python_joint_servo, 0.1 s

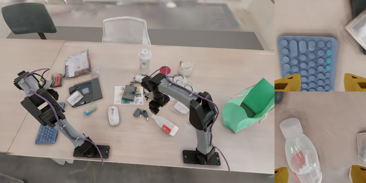R joints 45 117 99 -84 4 -2, 250 -76 105, -10 -19 -98, 74 -67 5, 63. L joints 49 113 95 -67 6 42, 274 596 111, 15 0 -99, 12 -99 2, 42. Camera -139 36 912, 53 3 -85, 6 -100 0
right.servo_j([0.786, 2.045, 1.733, -1.466, 0.064, -0.043])
right.gripper.move(0.063)
left.servo_j([0.850, 1.971, 1.657, -1.162, 0.113, 0.730])
left.gripper.move(0.042)

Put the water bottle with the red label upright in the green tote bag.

right.servo_j([0.827, 2.127, 1.803, -1.558, 0.041, -0.071])
right.gripper.move(0.062)
left.servo_j([0.873, 2.029, 1.707, -1.164, 0.101, 0.773])
